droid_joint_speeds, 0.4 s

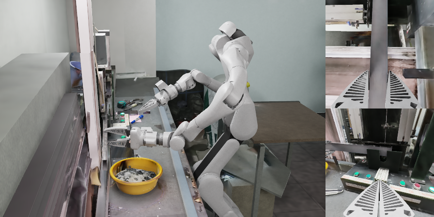R joints -101 -6 -18 -152 -7 -58 1, 474 -75 179, 86 24 -45, 27 -96 1, 0. L joints 22 75 98 -105 8 22 48, 653 300 198, 98 -21 2, 2 0 -100, 51. Camera 546 1784 871, -10 -93 -34, -99 11 0

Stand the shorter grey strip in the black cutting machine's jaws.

[0.33, 0.05, -0.15, 0.28, 0.00, -0.09, 0.01, 1.00, 0.02, -0.17, -0.01, -0.09, 0.03, 0.26, -0.06, 0.92]
